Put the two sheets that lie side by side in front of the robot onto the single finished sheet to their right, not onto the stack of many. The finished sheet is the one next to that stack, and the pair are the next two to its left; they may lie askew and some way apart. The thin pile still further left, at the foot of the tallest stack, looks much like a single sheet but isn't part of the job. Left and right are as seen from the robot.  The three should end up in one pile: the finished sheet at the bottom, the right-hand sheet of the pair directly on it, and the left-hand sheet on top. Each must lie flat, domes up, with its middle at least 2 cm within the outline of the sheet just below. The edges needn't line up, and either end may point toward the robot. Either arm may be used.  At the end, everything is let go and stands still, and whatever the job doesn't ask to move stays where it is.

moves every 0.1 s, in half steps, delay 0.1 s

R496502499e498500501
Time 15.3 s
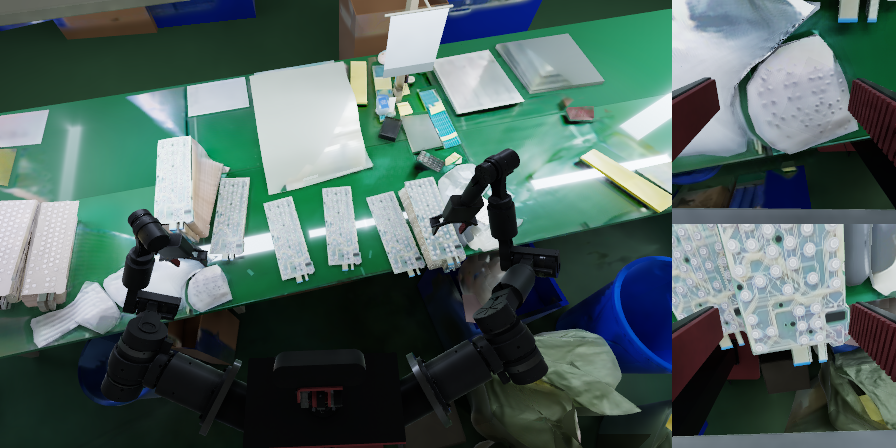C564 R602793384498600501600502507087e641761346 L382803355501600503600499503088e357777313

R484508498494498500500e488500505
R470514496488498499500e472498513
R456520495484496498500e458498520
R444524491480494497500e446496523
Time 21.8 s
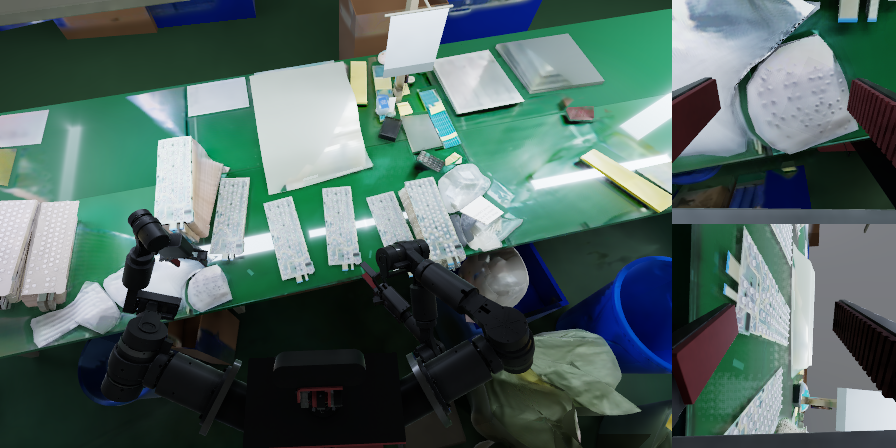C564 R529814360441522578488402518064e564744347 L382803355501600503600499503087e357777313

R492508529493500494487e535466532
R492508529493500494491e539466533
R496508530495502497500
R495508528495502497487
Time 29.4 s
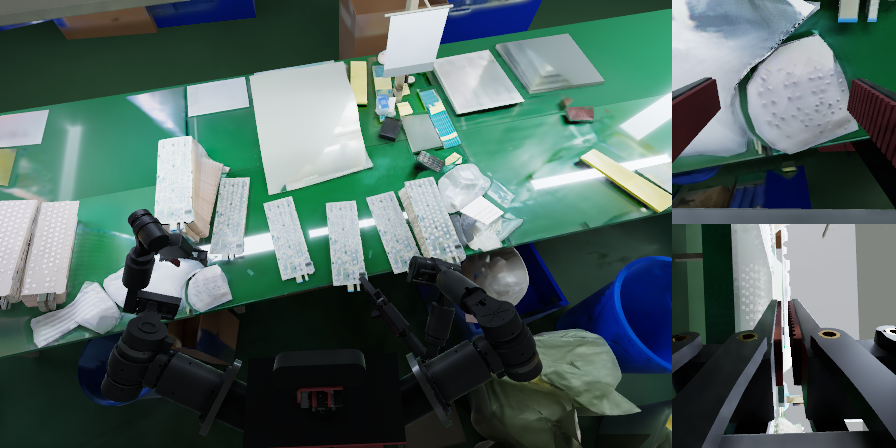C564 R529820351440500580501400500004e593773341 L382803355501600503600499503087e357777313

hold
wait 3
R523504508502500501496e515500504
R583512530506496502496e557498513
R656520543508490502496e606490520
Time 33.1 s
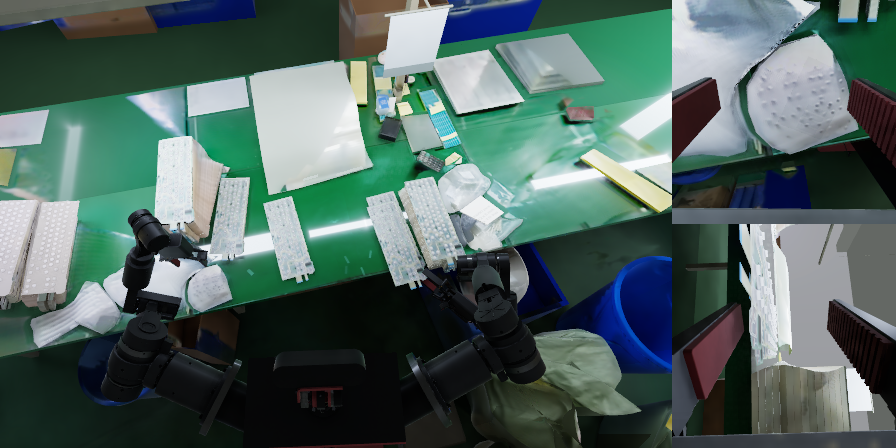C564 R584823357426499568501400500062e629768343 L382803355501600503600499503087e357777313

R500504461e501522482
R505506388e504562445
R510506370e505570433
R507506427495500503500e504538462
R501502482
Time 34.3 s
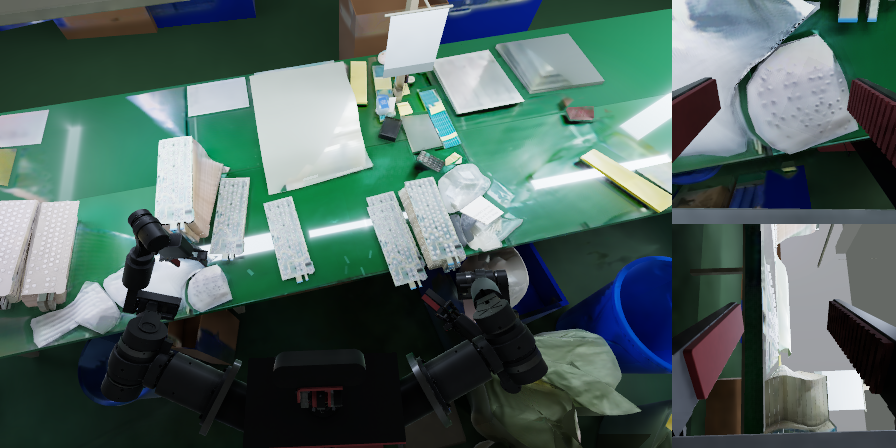C564 R584824339427500568500400499062e629776335 L382803355501600503600499503087e357777313

R421532510503514490500e478508496
R397536512501516490500e470512496
R374534514498516491500e464512495
R353526515494514492500e458514495
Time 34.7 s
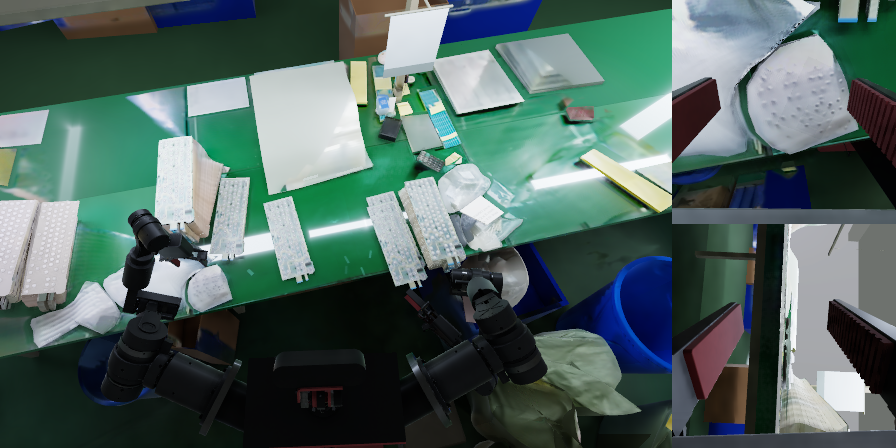C564 R564832342435504576491400498062e624778334 L382803355501600503600499503087e357777313

R337514515491512494500e453512496
R323496513490508497500e450512493
R319476510489504501500e450512493
R322456509489502503500e450510493
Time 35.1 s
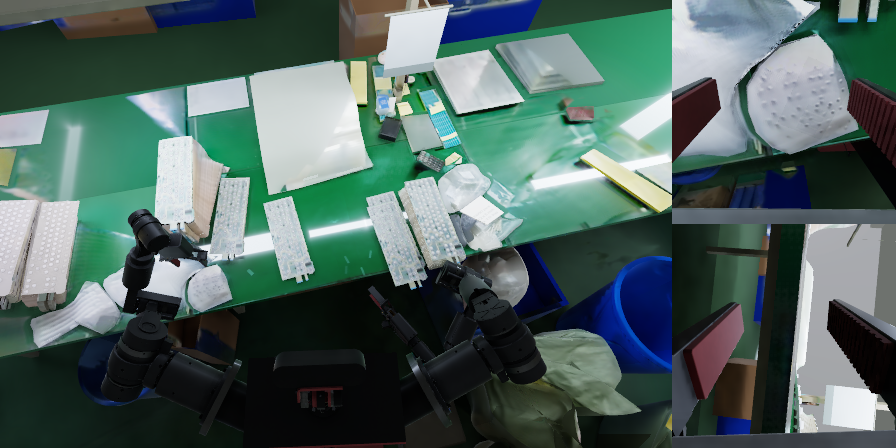C564 R529832344440512579486401504062e615780333 L382803355501600503600499503087e357777313

R333442507490498508500e452508493
R350432504491496510500e456504495
R377432503494494509500e464502497
R408442503494494507500e471500499
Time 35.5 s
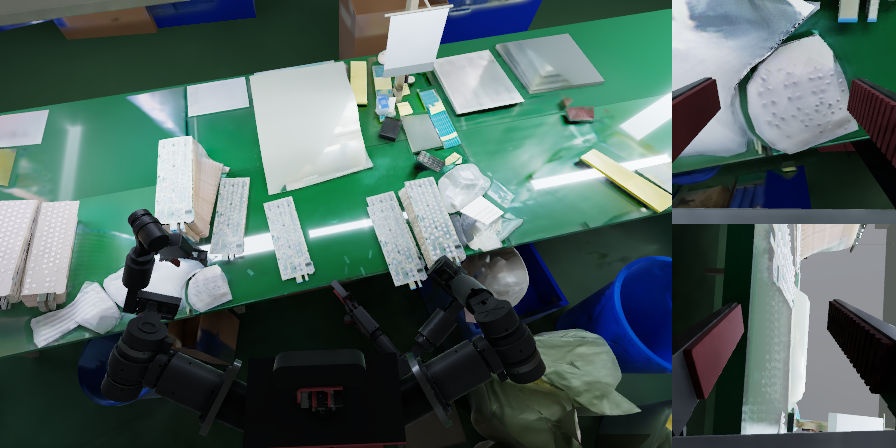C564 R498819345437513576490401509062e607782332 L382803355501600503600499503087e357777313

R448462503e484500498
R479484501e490502497
R494498498
hold
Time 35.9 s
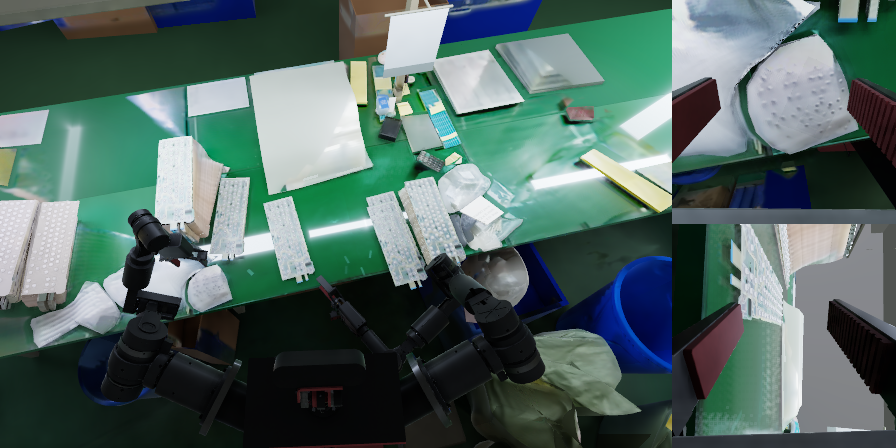C564 R492814346436513575491401510062e604782332 L382803355501600503600499503087e357777313

hold
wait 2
R493502511498500499492
R489506520495500497492
R487506526493500494494
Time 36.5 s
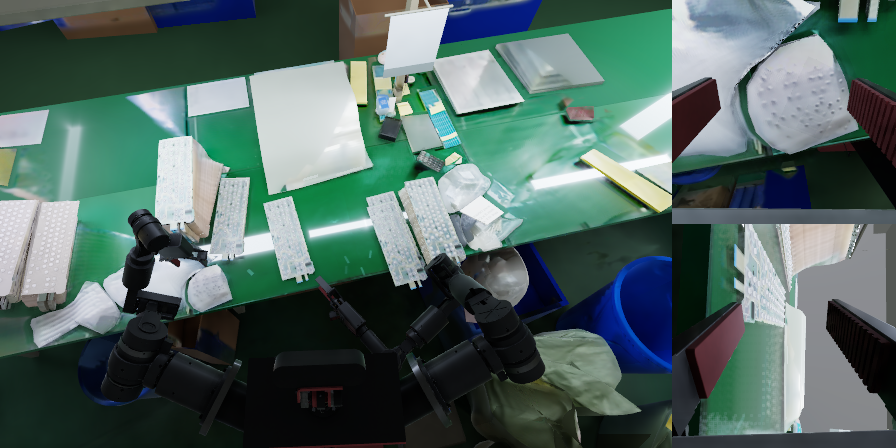C564 R490816347436516575490401512054e603781333 L382803355501600503600499503087e357777313

R488504524493500494500
R488504524495500497496
R488506524495500497500
R487506526493500494492e483476525
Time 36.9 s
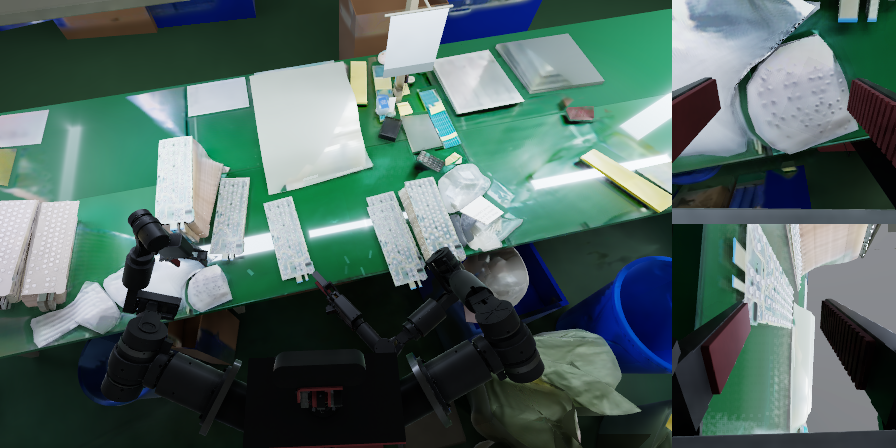C564 R488817351436521574487402517050e602778337 L382803355501600503600499503087e357777313

R485506525493500494491e481472526
R483502525493500494493
R488504524493500494500
R488504524495500495492
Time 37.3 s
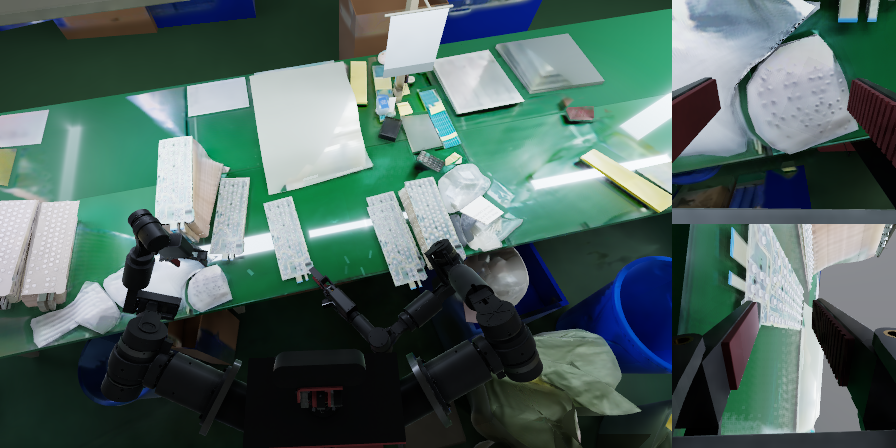C564 R485818356437528573482404522041e600773341 L382803355501600503600499503087e357777313

R487506526495500495492
R485504525493500496494
R488504524493500496500e484474521
R488504524495500495496e482472522
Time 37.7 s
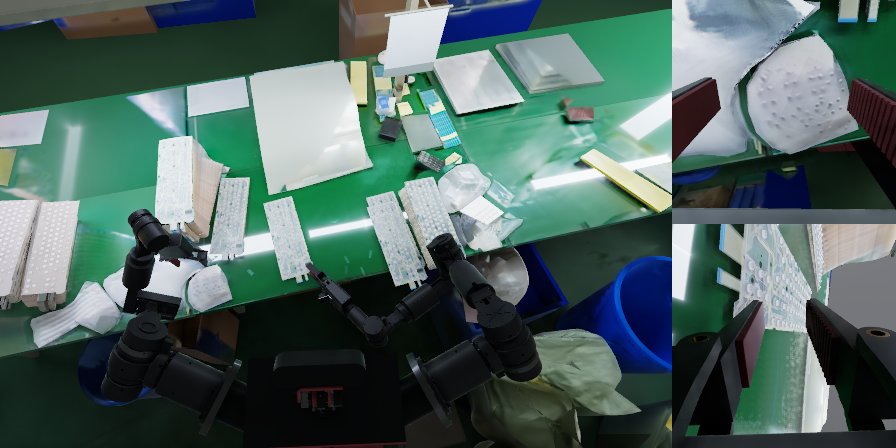C564 R482820360438534571479406526032e599770344 L382803355501600503600499503087e357777313

R486504523495500495500
R486506523495502495495
R484506523495500497500
R484508521497500497500
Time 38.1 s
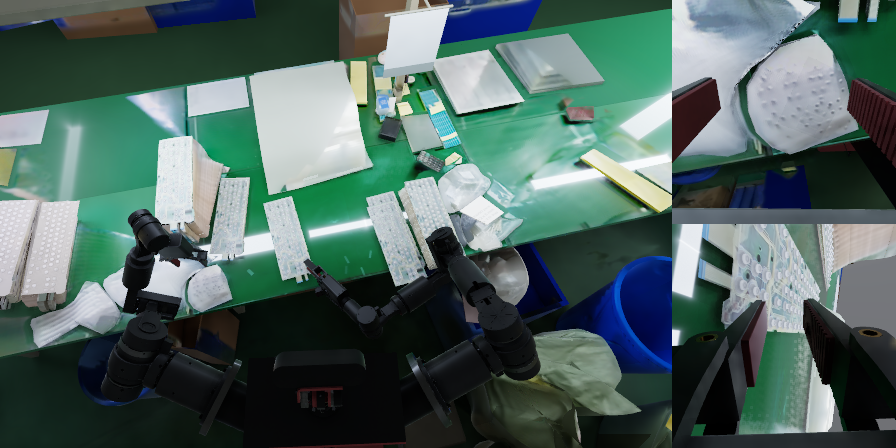C564 R479821365440539570475408530027e597765347 L382803355501600503600499503087e357777313

R484508521497500497500
R484508521e485482510
R484508521497500497500e485482510
R489512511
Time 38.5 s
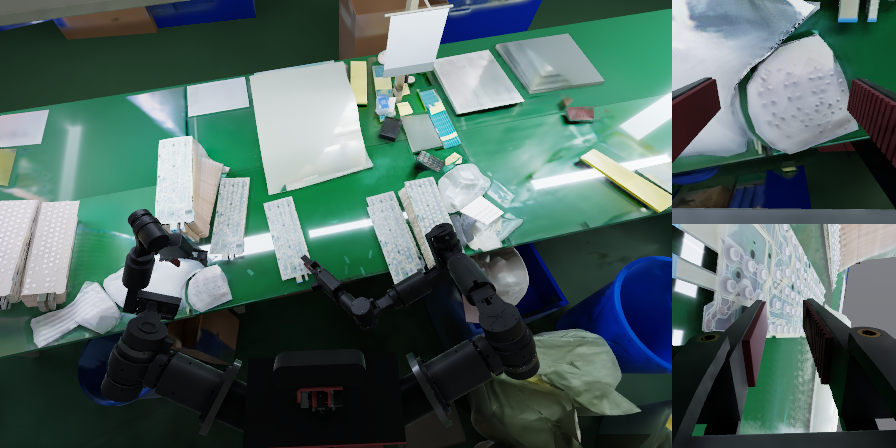C564 R476823370441542569473409532027e595763348 L382803355501600503600499503087e357777313

R495516505
R500518500
R503516497
R507514483
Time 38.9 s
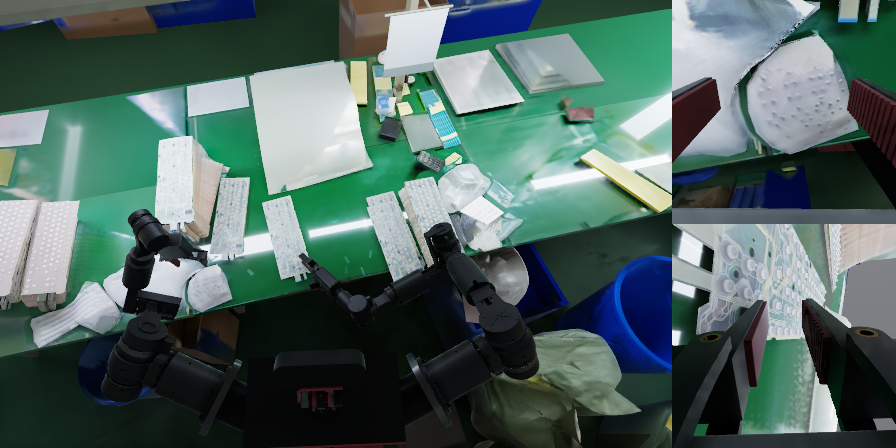C564 R475823371440540570474408530025e594763348 L382803355501600503600499503087e357777313

R511510474
R513508468
R512510470
R510510470
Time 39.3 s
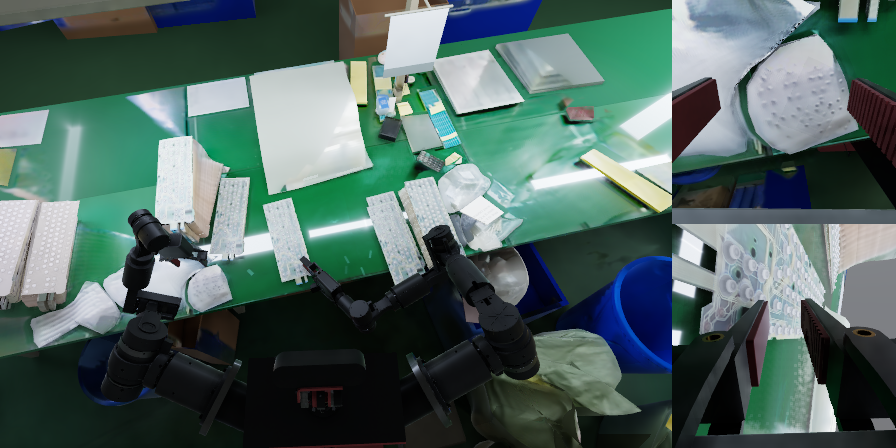C564 R476823367440540570474408530024e594765347 L382803355501600503600499503087e357777313

R511508468
R513508466
R513510468
R513510468e488502497
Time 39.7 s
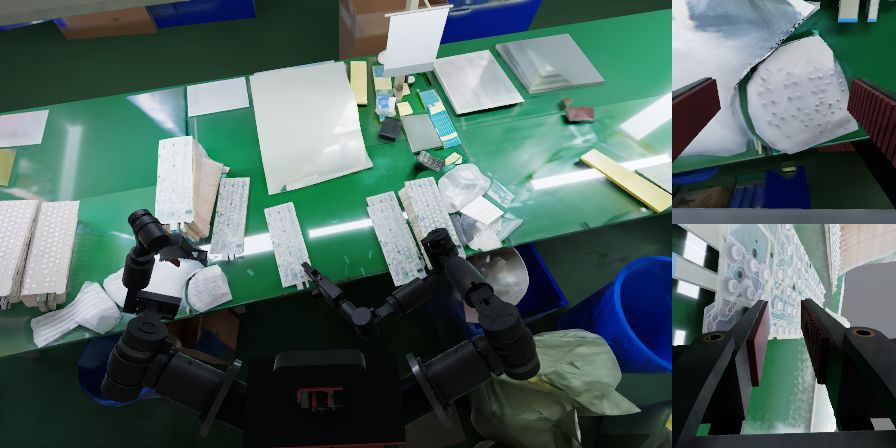C564 R478823361440540570474408530024e593767345 L382803355501600503600499503087e357777313

R513510468e486500496
R511508468503500503500
R511508466508500508500
R513508466510500509500
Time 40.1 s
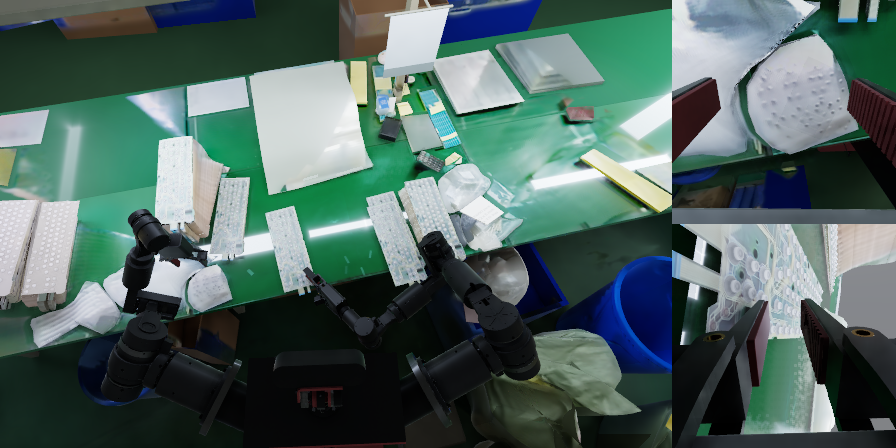C564 R480823355439534572478406526024e592770342 L382803355501600503600499503087e357777313

R513512468507500506500
R513510468509498506500
R513508468510498509500
R513508466510500509500
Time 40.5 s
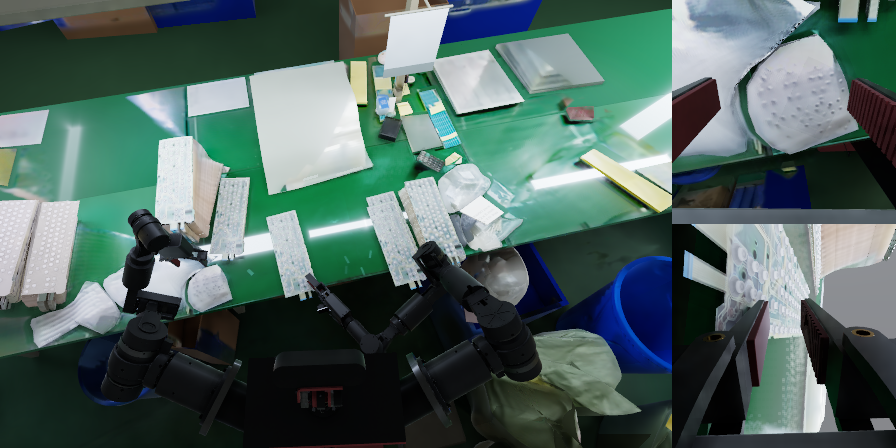C564 R482823349437524574485403518024e591775337 L382803355501600503600499503087e357777313

R513508468509500506500
R508498479505500503500
R504488491503500503500
R509490488503500503500
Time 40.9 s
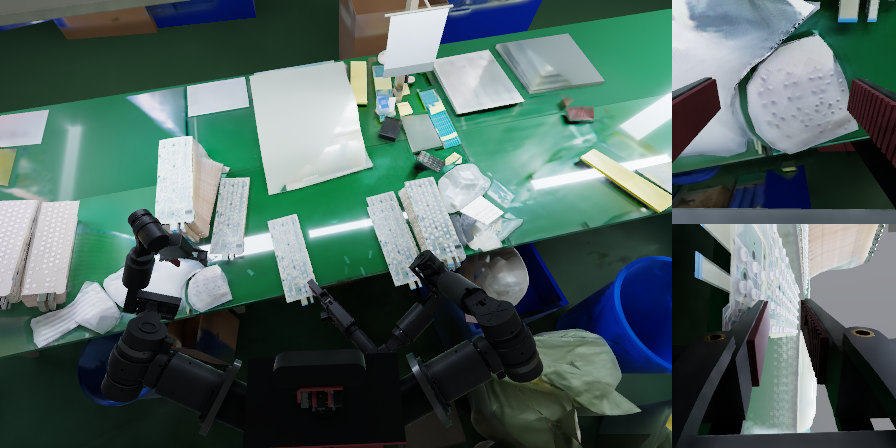C564 R484823346436520575487402515024e591778334 L382803355501600503600499503087e357777313

R513492481503500503500
R516496477505500505500
R516500477505500505500
R517502475505500503500
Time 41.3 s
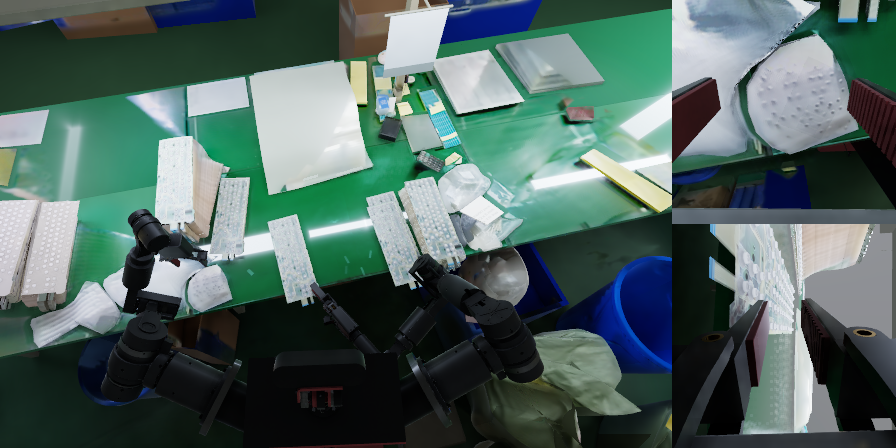C564 R487822342436516575490401512024e592780332 L382803355501600503600499503087e357777313

R517502475505500503500
R519502476505498505500
R517502475505498505500
R516502477505500503500e517520475
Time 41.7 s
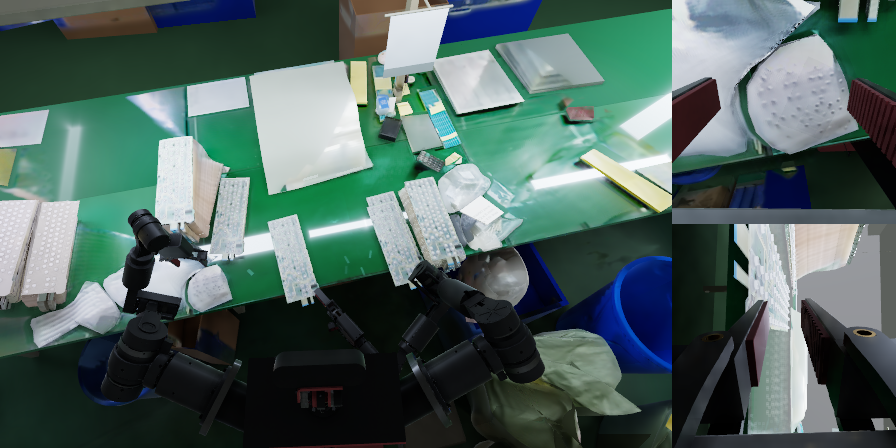C564 R491823337435510575493401508024e593784328 L382803355501600503600499503087e357777313

R516502477505500503500e518522472
R516512479505500505500
R513516483507500506500
R507522489507500504500
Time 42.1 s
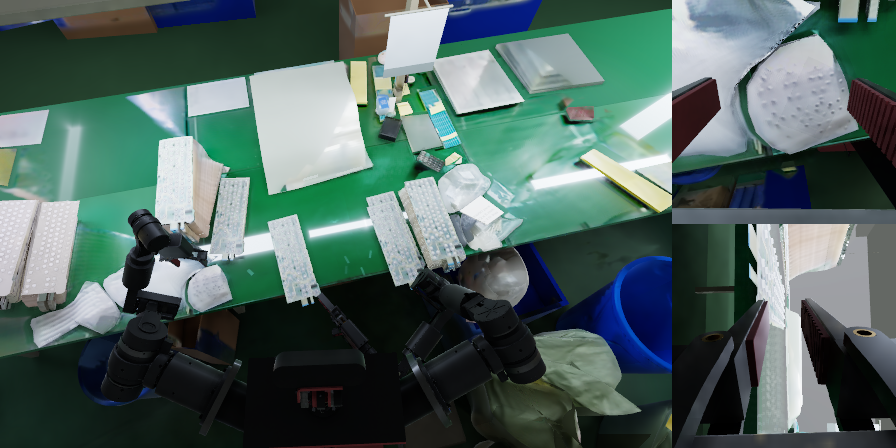C564 R493824333435505576497400504024e596787323 L382803355501600503600499503087e357777313

R503526495507500504500
R495524503505500503500e510516472
R489518510505500503500e511514476
R487510517
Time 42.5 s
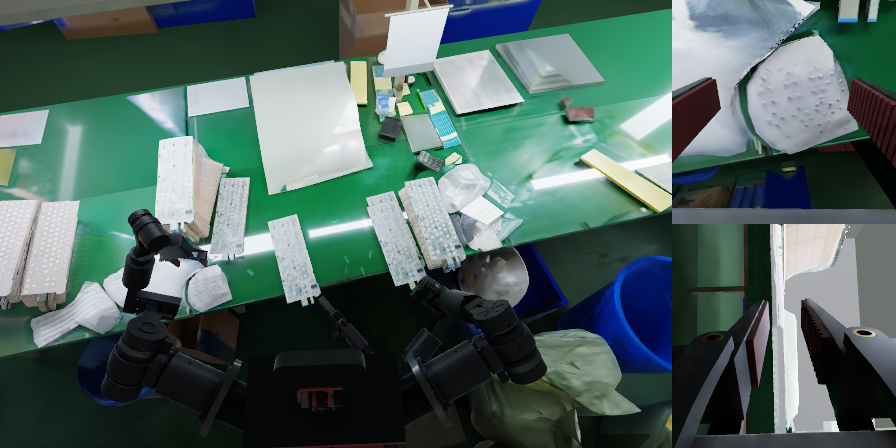C564 R493828333435500576501400500024e596790319 L382803355501600503600499503087e357777313

R484504521
R482500522
R482498522
R482500520
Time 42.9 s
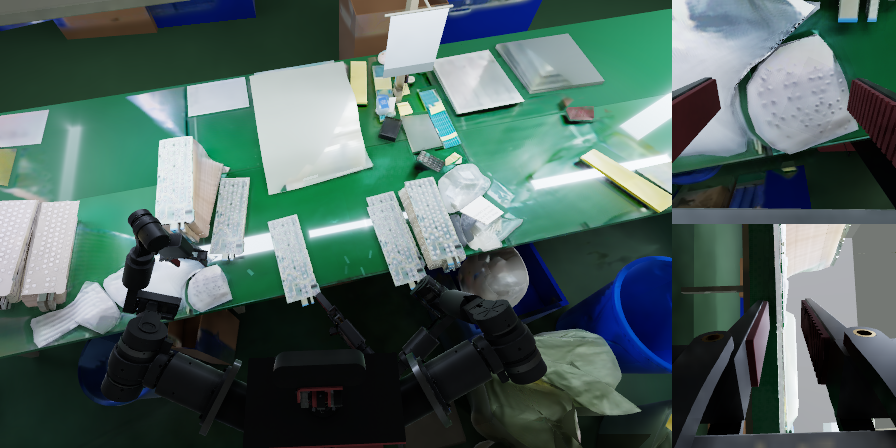C564 R490829338435499576500400499024e596790319 L382803355501600503600499503087e357777313

R485500519e507502498
R488500513e512504495
R498500508500500500492
R501500502500500500492
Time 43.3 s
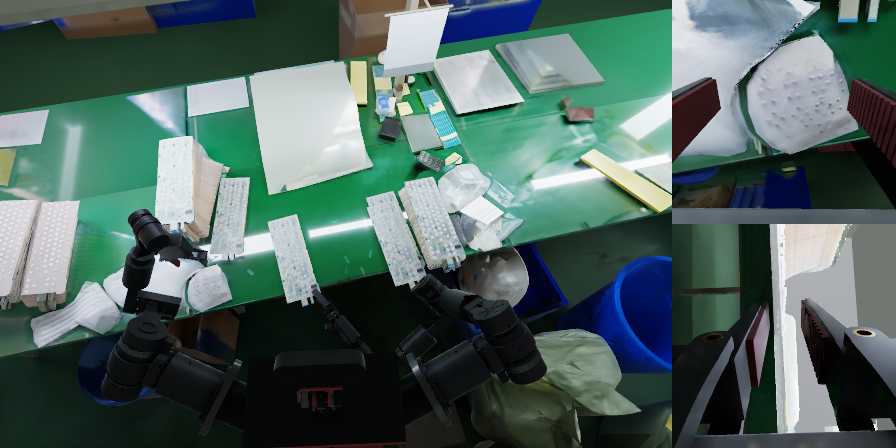C564 R487829340435499576501400500023e596790319 L382803355501600503600499503087e357777313

R502500501500500500485
R501498498500500500489
R501500498500500500491
R500500500e508504494
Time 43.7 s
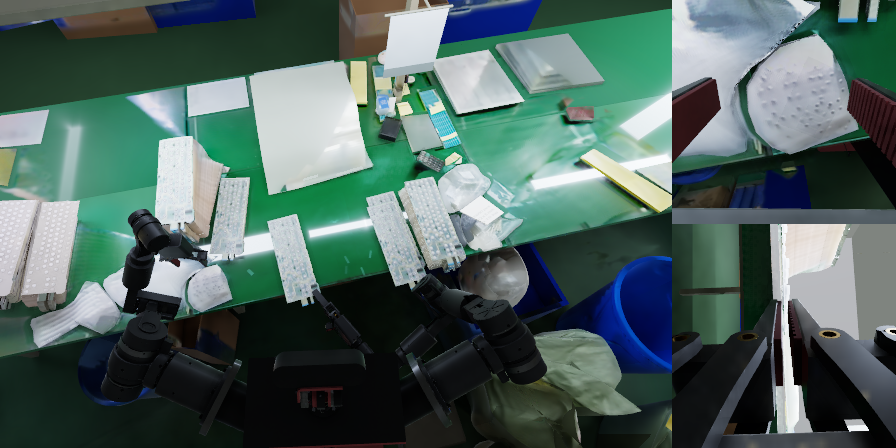C564 R487829340435499576501400500004e596790319 L382803355501600503600499503087e357777313

R500488500e511502497
R500476500
R500470500
R500470500
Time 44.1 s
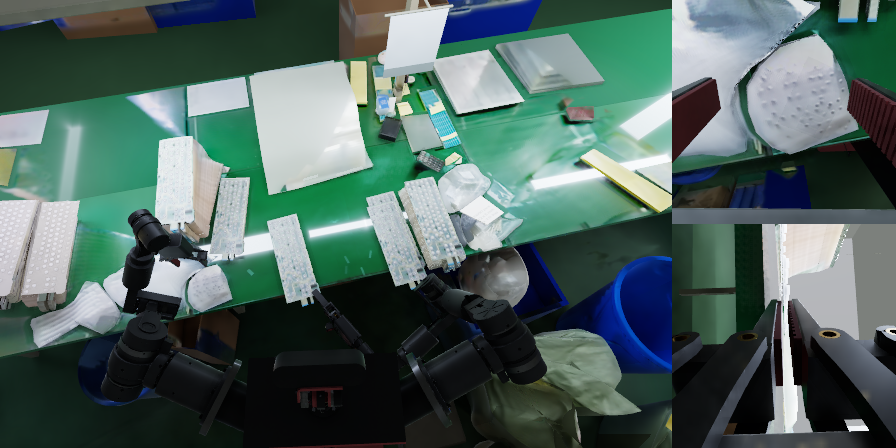C564 R487825340434499575501400500004e598789320 L382803355501600503600499503087e357777313

R500472500
R500472500
R500482500
R500494500
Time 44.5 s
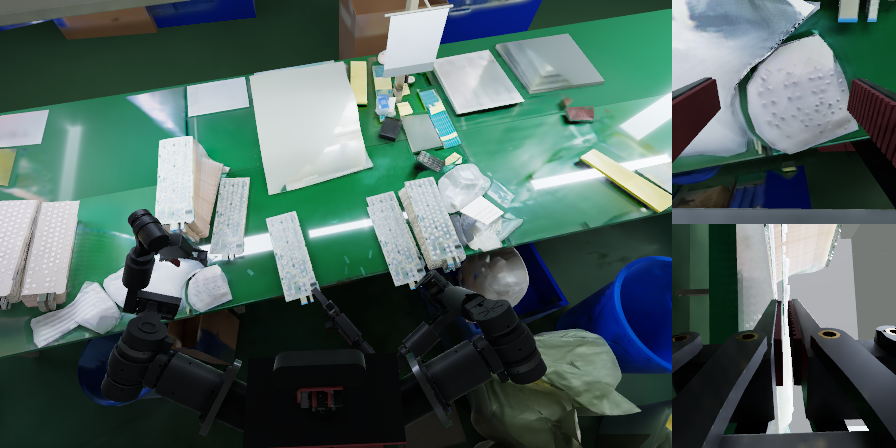C564 R487820340434499575501400500004e599788322 L382803355501600503600499503087e357777313

hold
hold
R521504506e512500503
R579516513504502499496e543494516
R654526520509502498496e581484530
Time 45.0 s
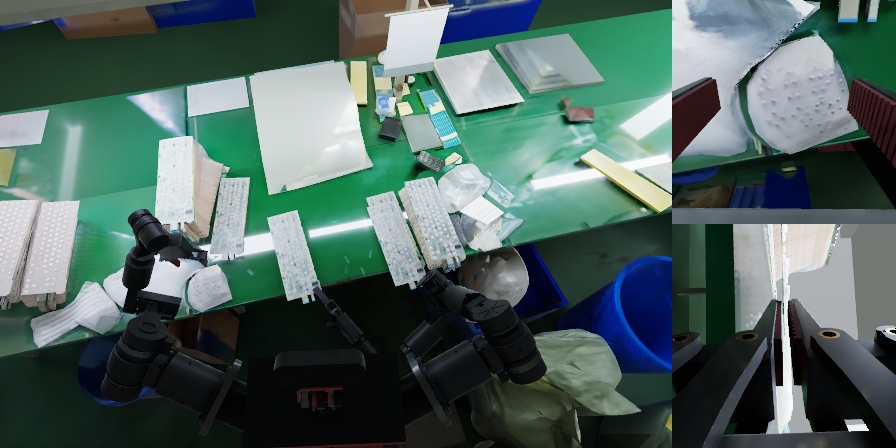C564 R493821341435498576501400499004e604787324 L382803355501600503600499503087e357777313

R717526523509502498496e615468541
R759514521e635452544
R778494514e640434541
R771470508497500497496e633424535
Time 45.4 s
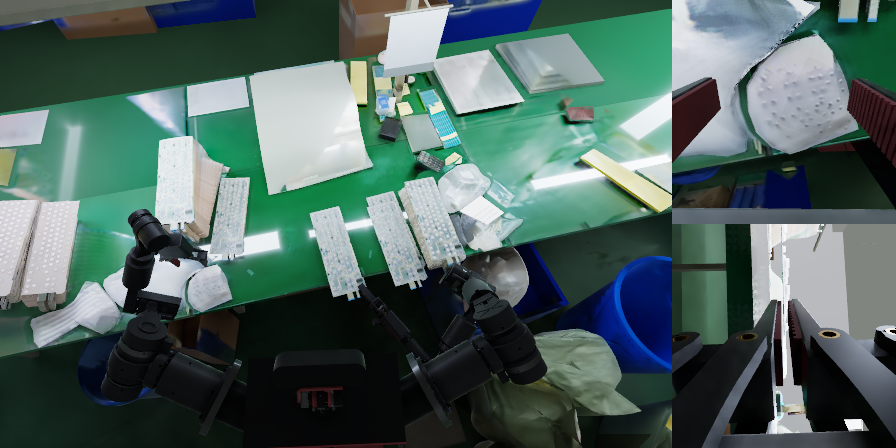C564 R543823345436495577502400495004e626779331 L382803355501600503600499503087e357777313

R739456503495500497496e613420528
R686452502495500497496e586432519
R614466499e551454509
R546486498e522480504
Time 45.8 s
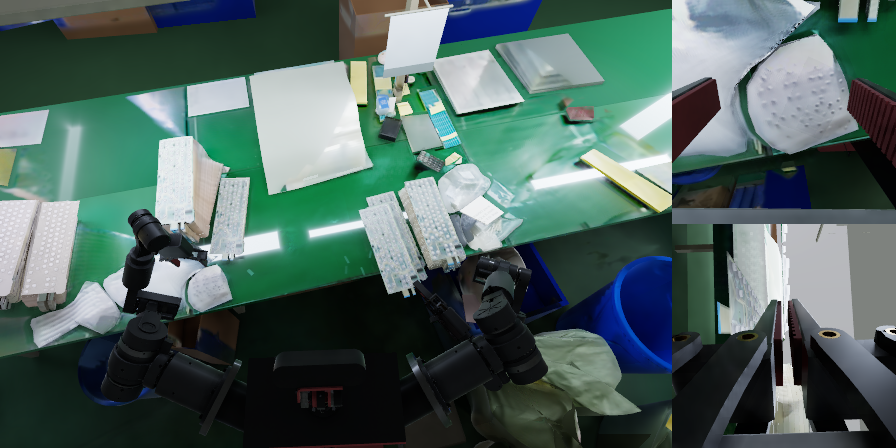C564 R582815346436498577501400498004e644767336 L382803355501600503600499503087e357777313

R509498498
hold
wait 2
R504508501
R510516503
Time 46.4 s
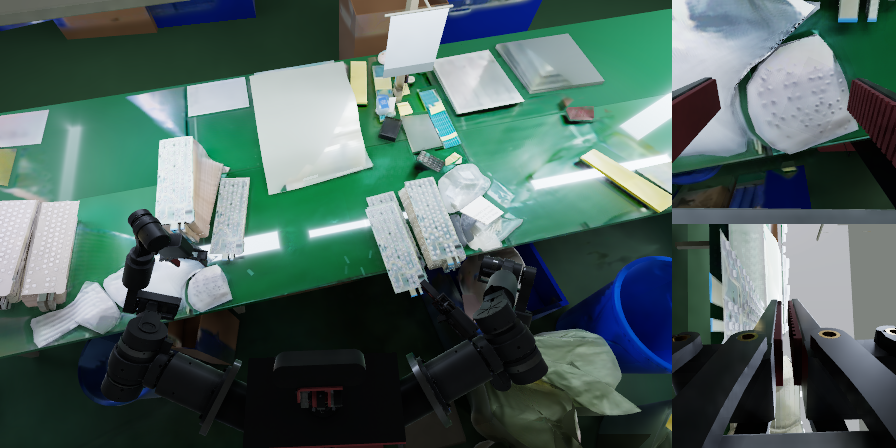C564 R583815346436498577501400499004e646765336 L382803355501600503600499503087e357777313

R510520501
R510520501
R510520501
R512520501
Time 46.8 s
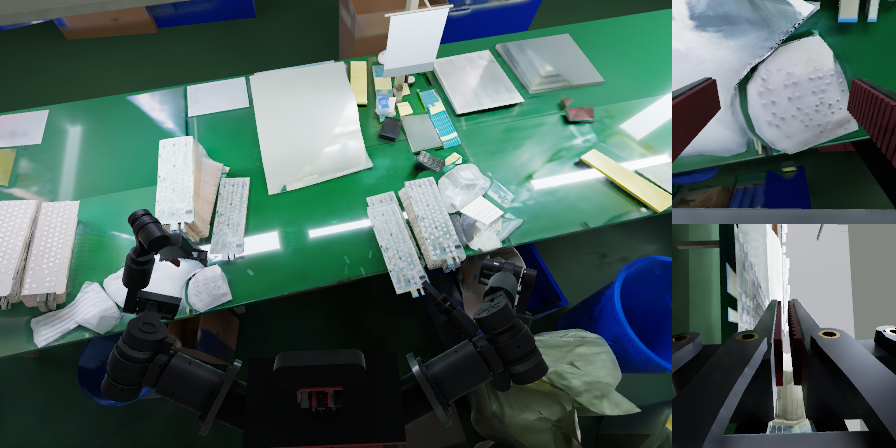C564 R585819346436498577501400499004e646767334 L382803355501600503600499503087e357777313

R512520501
R510520503
R506514502
R504512501
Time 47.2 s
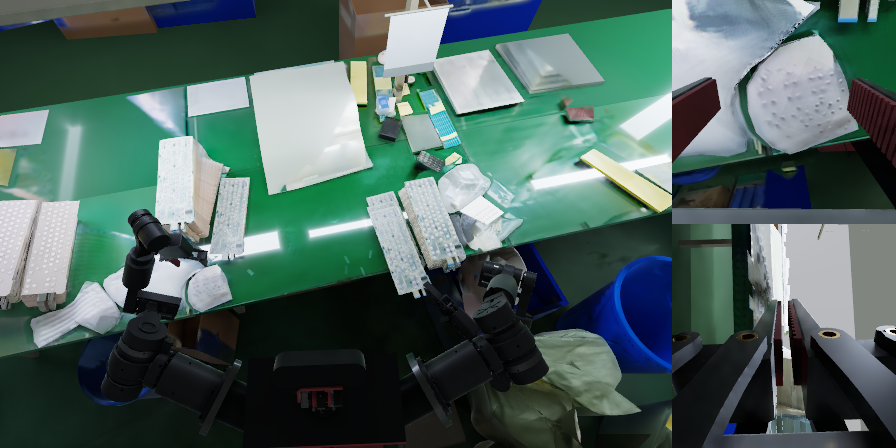C564 R587822347436498577501400499004e647768332 L382803355501600503600499503087e357777313

R506514500
R506514500
R504508501
R502508501
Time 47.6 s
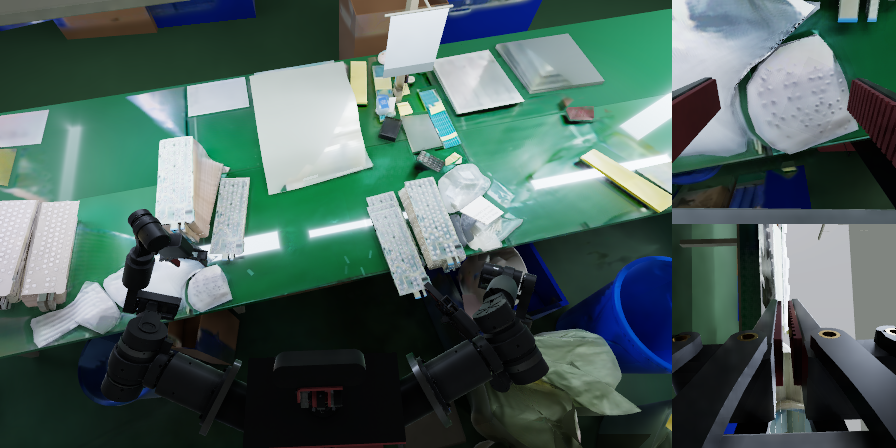C564 R588824347436498577501400499004e647769331 L382803355501600503600499503087e357777313

R500510500
R500508500
R500502500498498499515
R500498500498498499515
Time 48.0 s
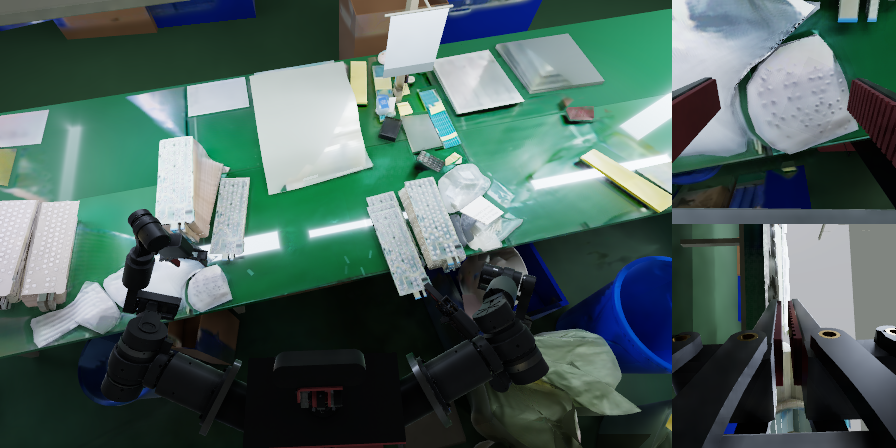C564 R588826347436499577501400499005e647770331 L382803355501600503600499503087e357777313

R501494498500500500529
R500490500500500500520
R500486500500500500528
R500484500500500500519
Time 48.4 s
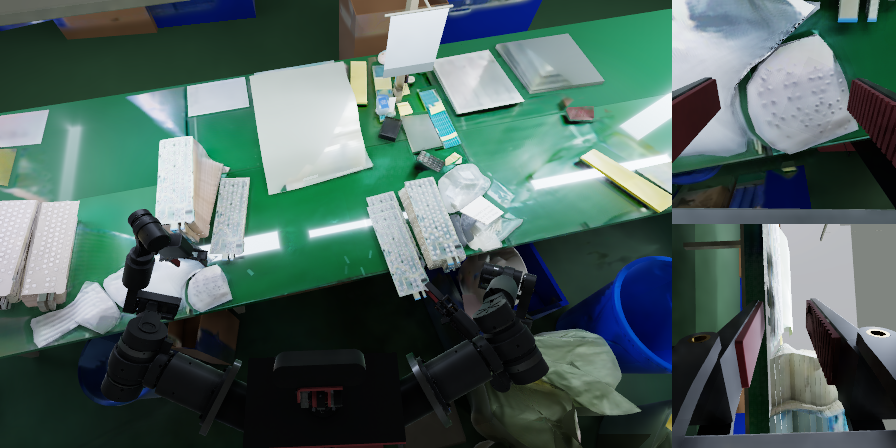C564 R588824347435499576501400500038e647769332 L382803355501600503600499503087e357777313

R500484500500500500525
R500482500500500500516
R499488502500500500510
hold
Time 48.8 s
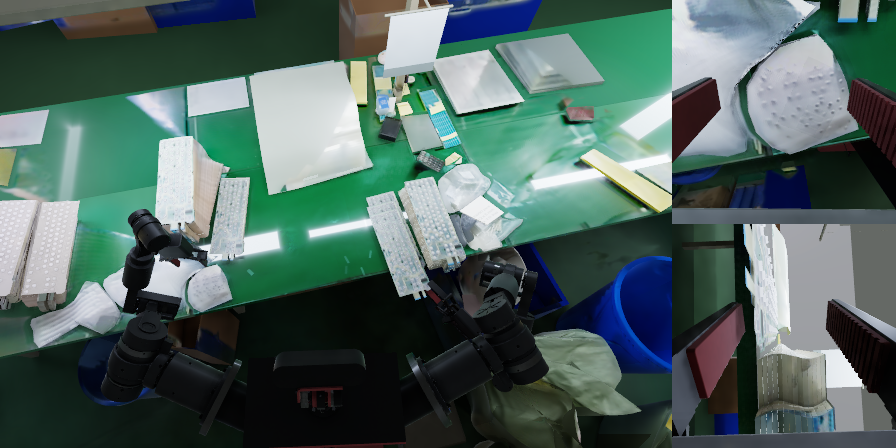C564 R588821347435499576501400500062e647767333 L382803355501600503600499503087e357777313

hold
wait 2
R521504466e508516477
R558508406e526542432
R569508388e529546421
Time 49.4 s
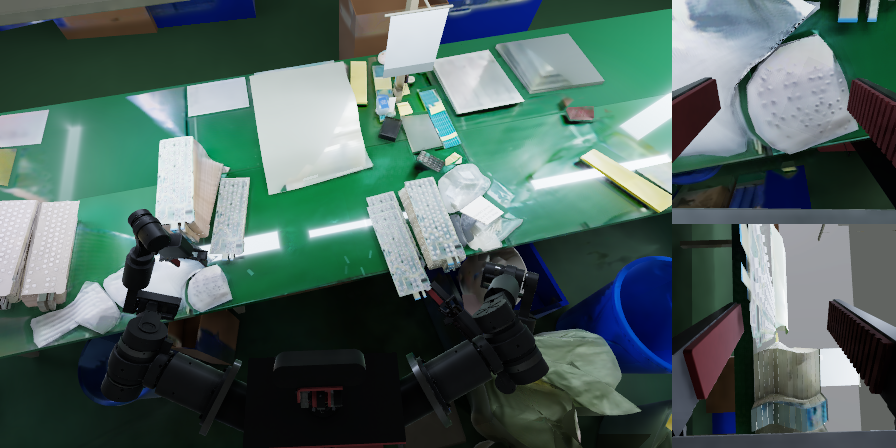C564 R594821339436498576501400499062e649769330 L382803355501600503600499503087e357777313

R538504436e516524455
R508502484
hold
hold
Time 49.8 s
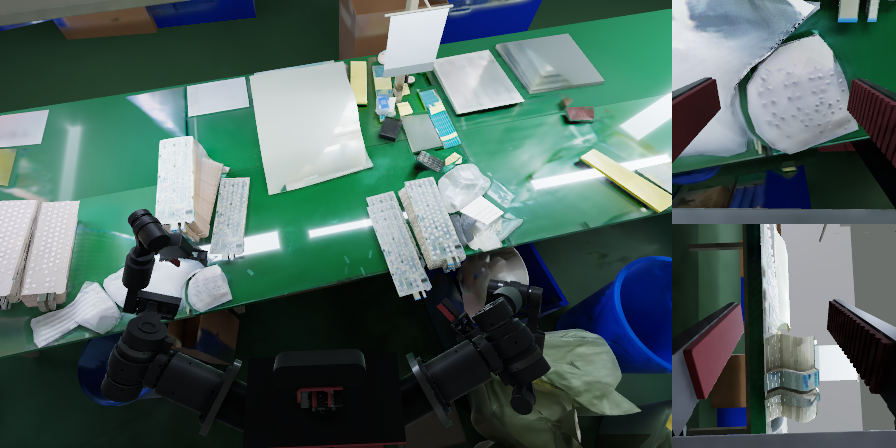C564 R599822331435500576500400500062e652773322 L382803355501600503600499503087e357777313

hold
hold
hold
hold
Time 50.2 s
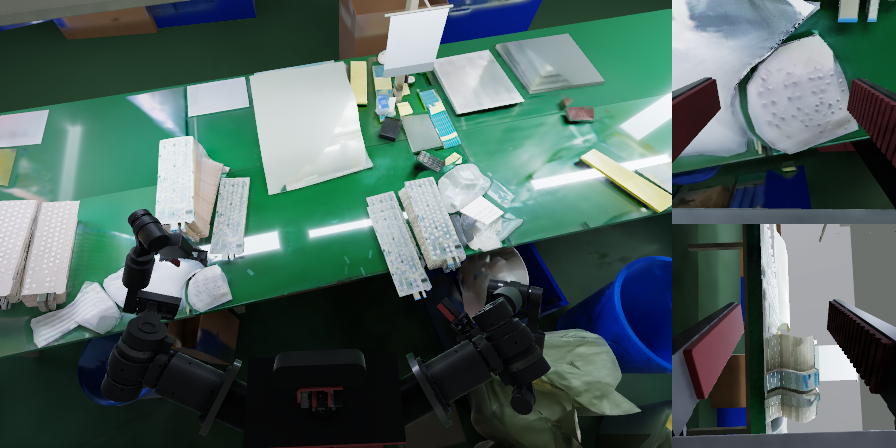C564 R599822331435500576500400500062e652773322 L382803355501600503600499503087e357777313

hold
hold
hold
hold
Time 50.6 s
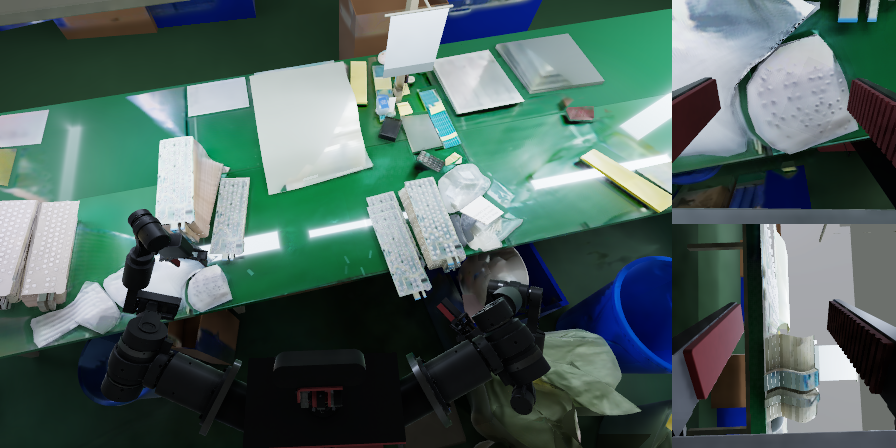C564 R599822331435500576500400500062e652773322 L382803355501600503600499503087e357777313

hold
hold
hold
hold
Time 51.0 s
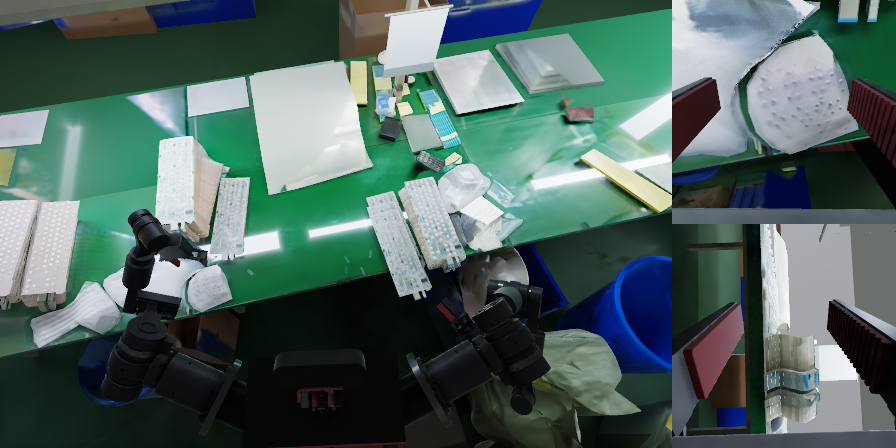C564 R599822331435500576500400500062e652773322 L382803355501600503600499503087e357777313

done
